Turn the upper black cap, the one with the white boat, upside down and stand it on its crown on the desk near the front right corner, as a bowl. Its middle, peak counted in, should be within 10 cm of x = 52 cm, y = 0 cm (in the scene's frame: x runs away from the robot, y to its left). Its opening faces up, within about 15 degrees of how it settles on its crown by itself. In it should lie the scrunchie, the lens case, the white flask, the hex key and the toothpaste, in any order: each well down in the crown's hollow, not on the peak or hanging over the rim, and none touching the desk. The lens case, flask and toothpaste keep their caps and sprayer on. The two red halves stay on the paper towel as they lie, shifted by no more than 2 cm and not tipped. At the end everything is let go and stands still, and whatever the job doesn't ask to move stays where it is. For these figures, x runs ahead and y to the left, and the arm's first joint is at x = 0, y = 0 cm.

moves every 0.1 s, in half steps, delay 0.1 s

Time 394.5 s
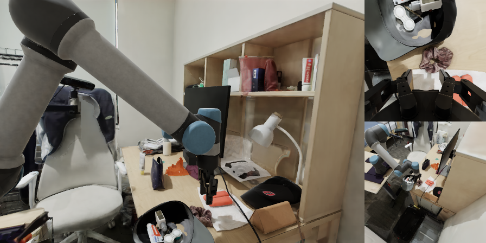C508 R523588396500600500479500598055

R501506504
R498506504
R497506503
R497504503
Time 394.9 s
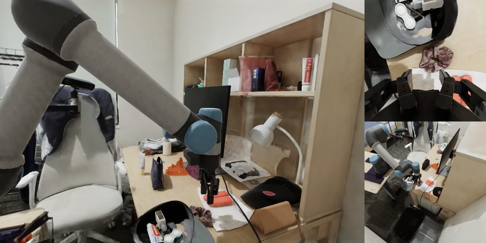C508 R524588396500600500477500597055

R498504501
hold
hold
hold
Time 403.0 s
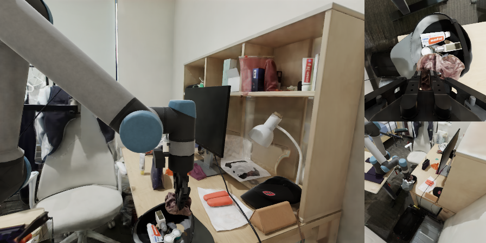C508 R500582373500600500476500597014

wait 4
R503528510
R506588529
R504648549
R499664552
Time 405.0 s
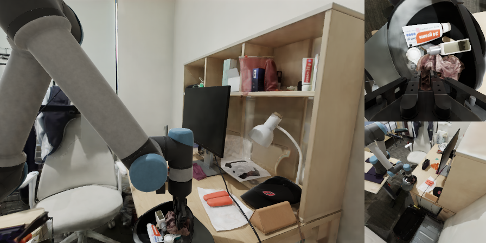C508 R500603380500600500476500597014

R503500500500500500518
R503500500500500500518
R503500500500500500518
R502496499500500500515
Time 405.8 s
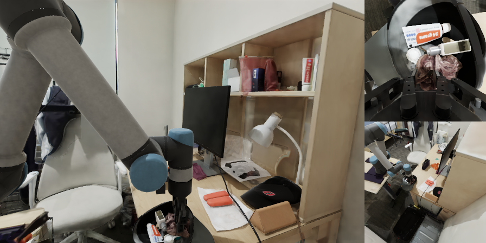C508 R500603380500600500476500597031

R503452485
R503450485
R504448483
R503450485
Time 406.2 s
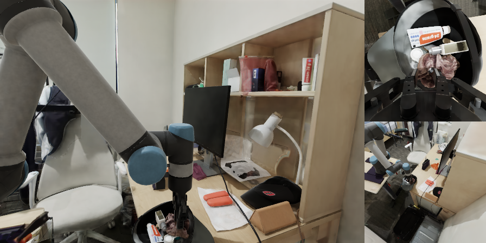C508 R500599379500600500476500597031

R504450489500500500540
R504448492500500500540
R503446495500500500540
R505444496500500500540
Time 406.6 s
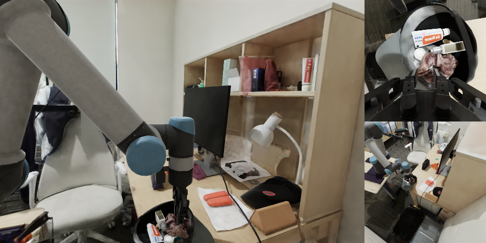C508 R500593378499600500476500597036

R503444497502500499540
R503444497502500499531
R503444497500500497517
R503444497500500497513
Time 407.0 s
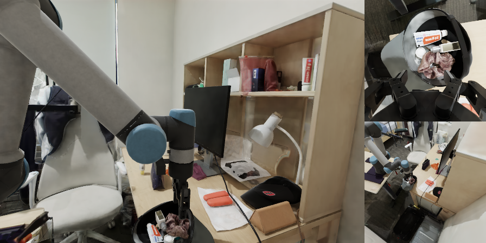C508 R500588377499600500476500597074

R503444497499500498508
R503444497
R503456497
R502466499
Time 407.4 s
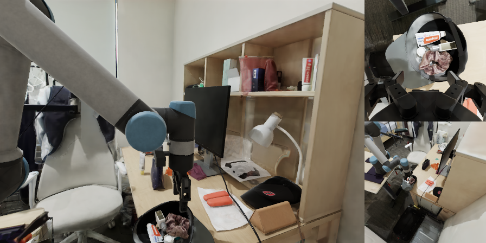C508 R500582377500600500476500597085

R503478500
R503486500
R503490500
R503492500
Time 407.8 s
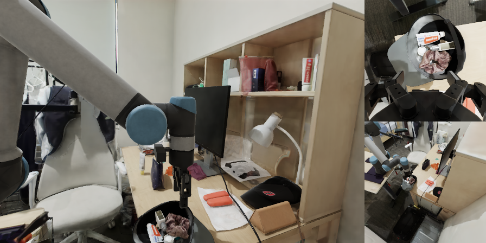C508 R500579377499600499476500597085

R500494500
R500496500
hold
hold
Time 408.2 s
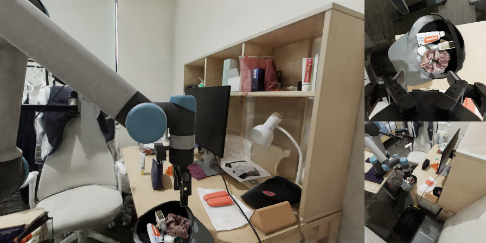C508 R500578377500600499476500597085

hold
hold
hold
hold
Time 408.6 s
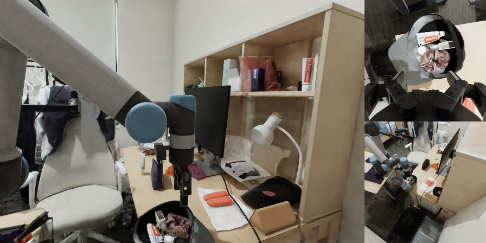C508 R500578377500600499476501597085

hold
hold
hold
hold
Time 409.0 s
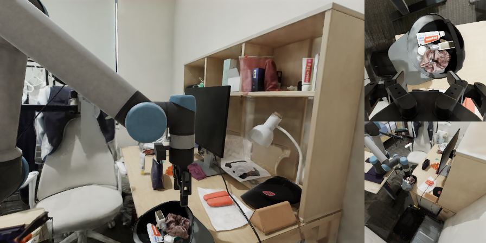C508 R500578377500600499476501597085

hold
hold
hold
hold
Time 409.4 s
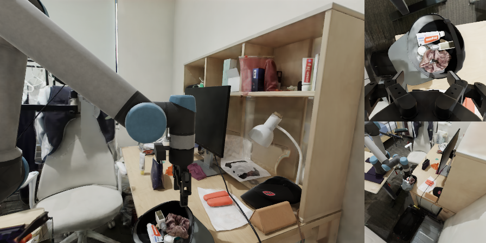C508 R500578377500600499476501597085

done
